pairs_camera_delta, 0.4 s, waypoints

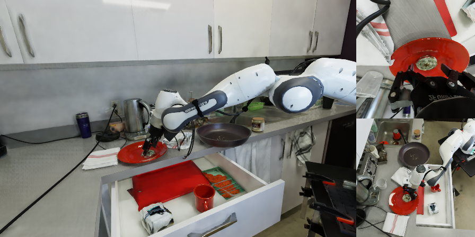R -149 169 810, -33 86 39, -36 27 -89, 89. Camera 381, -7 -97 -25

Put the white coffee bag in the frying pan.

position x=+6 y=-17 z=-30 rotation rx=-0.8 ry=-4.1 rz=-2.5 grip=-1
